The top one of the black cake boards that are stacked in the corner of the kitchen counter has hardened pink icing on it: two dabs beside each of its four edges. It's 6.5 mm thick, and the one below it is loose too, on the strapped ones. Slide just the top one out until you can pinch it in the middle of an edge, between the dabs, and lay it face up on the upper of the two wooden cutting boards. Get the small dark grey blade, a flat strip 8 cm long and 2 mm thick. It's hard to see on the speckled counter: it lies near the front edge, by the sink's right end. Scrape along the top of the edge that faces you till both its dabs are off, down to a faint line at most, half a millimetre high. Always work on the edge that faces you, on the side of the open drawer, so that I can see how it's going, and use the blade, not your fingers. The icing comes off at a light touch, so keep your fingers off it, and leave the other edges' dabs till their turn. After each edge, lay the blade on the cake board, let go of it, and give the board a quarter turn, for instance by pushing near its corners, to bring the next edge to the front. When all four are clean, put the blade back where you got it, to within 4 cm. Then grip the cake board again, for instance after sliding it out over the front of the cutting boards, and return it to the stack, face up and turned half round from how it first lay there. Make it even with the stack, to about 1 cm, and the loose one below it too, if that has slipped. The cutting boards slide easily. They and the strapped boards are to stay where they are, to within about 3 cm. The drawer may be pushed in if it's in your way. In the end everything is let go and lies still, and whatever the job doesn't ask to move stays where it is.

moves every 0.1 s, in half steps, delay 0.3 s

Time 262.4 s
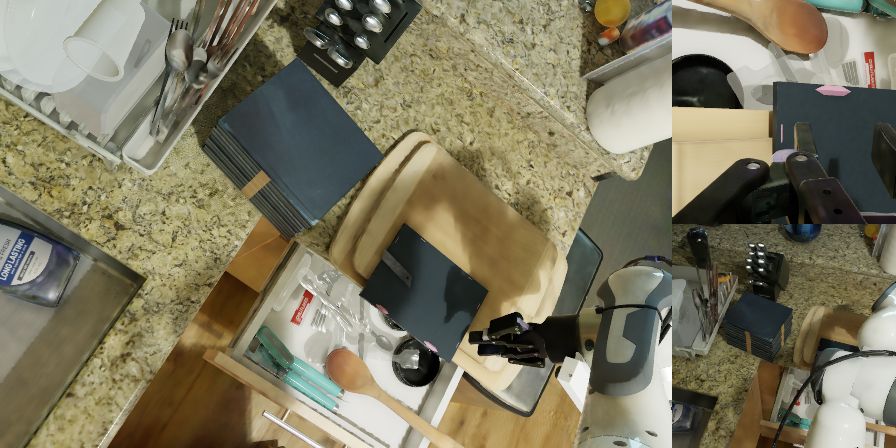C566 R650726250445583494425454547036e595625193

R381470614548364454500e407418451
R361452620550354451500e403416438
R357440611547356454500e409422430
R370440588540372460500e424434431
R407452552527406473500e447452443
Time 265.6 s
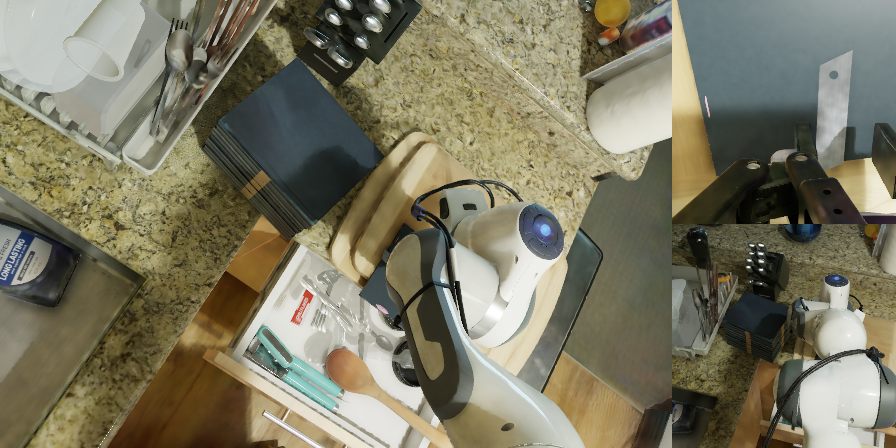C566 R622734282500600500434500425036e577612187

R502518499
R501518497
R501520497
R501514497
R502508499
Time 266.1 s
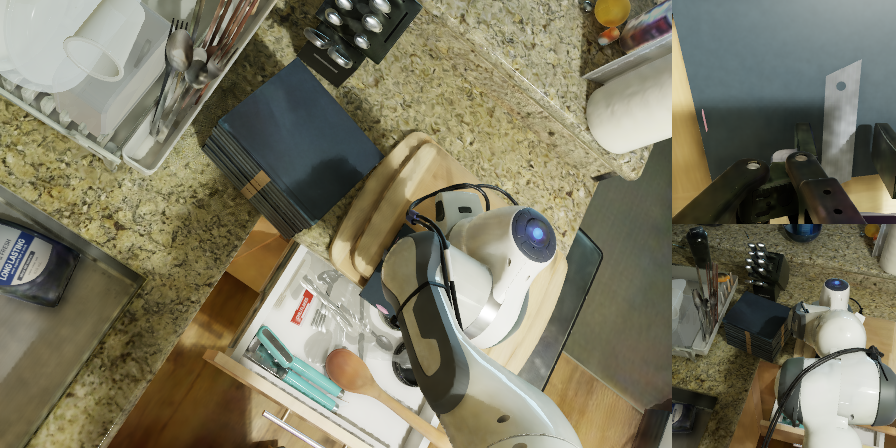C566 R622738282500600500434500425036e578613188

hold
hold
hold
hold
R500500500500500500464
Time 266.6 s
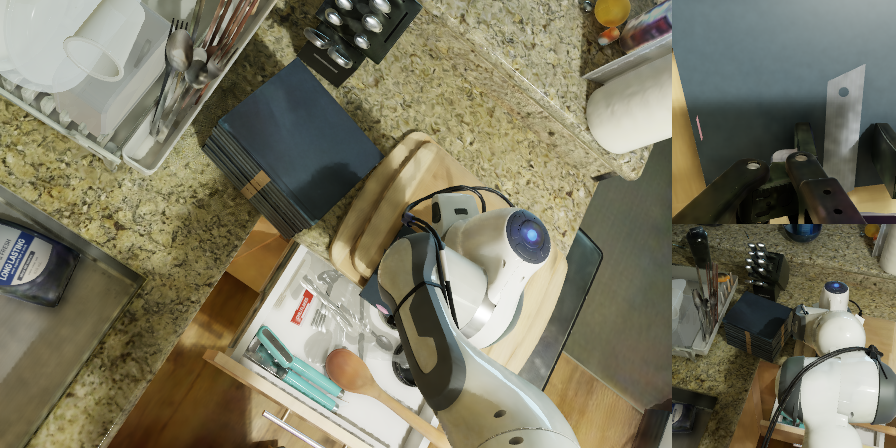C566 R622740282500600500434500425036e579614189

R499500498500500500464
R497500499501500502468
R497500499501500502478
R496500499500498500484
R496500499500498500484
R496500501500500500484
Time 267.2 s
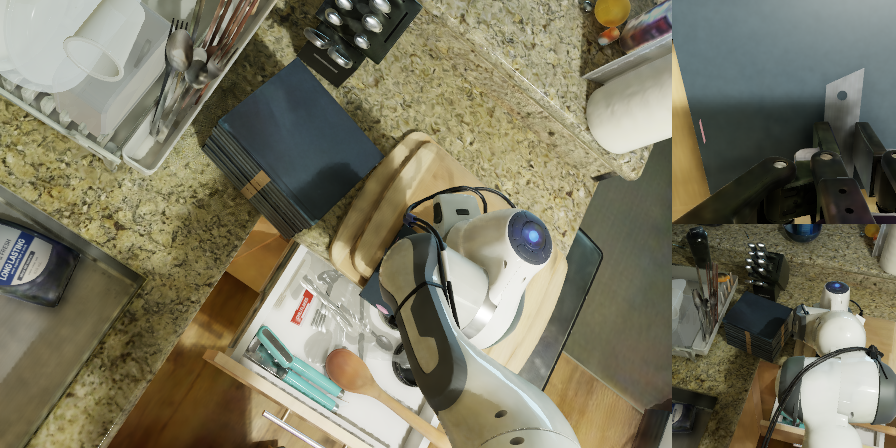C566 R623740282500600500433500425016e579614189

hold
hold
hold
hold
R503472491500506500490
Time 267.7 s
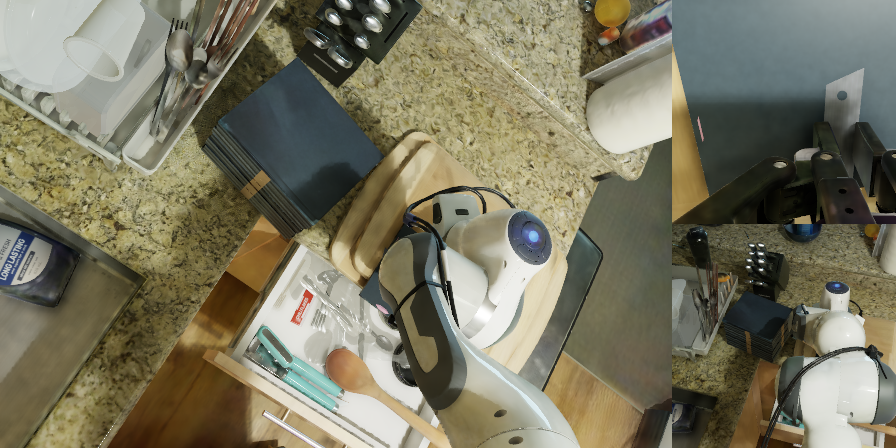C566 R622740282499600501434500425016e579614189

R507446483500514500490
R511448467500528500490
R512458450500542500490
R511476436499552503490
R509490428499556503490
R512496429501558502490
R513496433500558500490
R511496436502558499490
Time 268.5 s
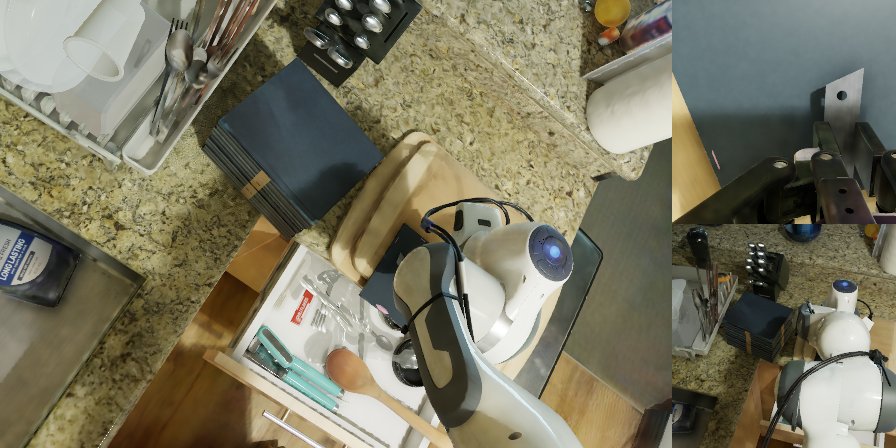C566 R626735276499600502419501442016e577610184

R512496438502558499490
R510496438502560499490
R512496438502560499490
R512494438502558499490
R512494438502558499490
